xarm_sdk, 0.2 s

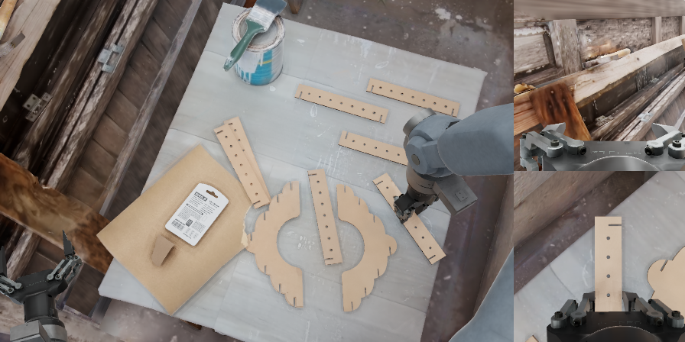R 306 -451 12, -9 -2 -100, -8 100 -1, 33. L 540 206 140, 95 -15 -28, -17 -99 -3, 103. Camera 91 -7 1215, 34 -17 -93, -44 -90 0
right.set_servo_cartesian([306.1, -450.6, 12.0, -179.5, -4.9, -175.6])
right.set_gripper_position(275)
left.set_servo_cartesian([540.2, 205.8, 140.3, -174.2, -73.9, -15.1])
left.set_gripper_position(850)

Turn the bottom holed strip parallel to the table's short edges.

right.set_servo_cartesian([304.9, -448.4, 11.4, -179.5, -4.9, -175.6])
right.set_gripper_position(188)
